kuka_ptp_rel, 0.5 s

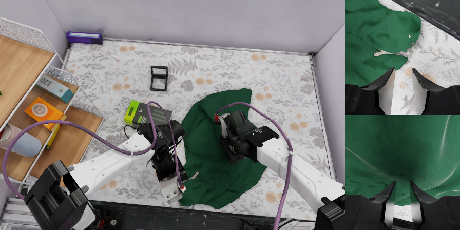R joints 30 95 59 -43 0 0, 248 -163 51, 17 8 -98, 51 -86 2, 21. L joints -44 97 65 -60 42 109, 155 34 87, -47 -47 -75, -52 83 -19, 28. Camera 54 50 854, 39 2 -92, 8 -100 2

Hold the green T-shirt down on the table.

R: PTP_REL {A1 -0.14, A2 0.12, A3 -0.12, A4 0.21, A5 -0.24, A6 -0.11}
R: GRIP(19.9)
L: PTP_REL {A1 -1.47, A2 0.58, A3 -2.74, A4 4.65, A5 0.30, A6 -1.26}
L: GRIP(27.6)
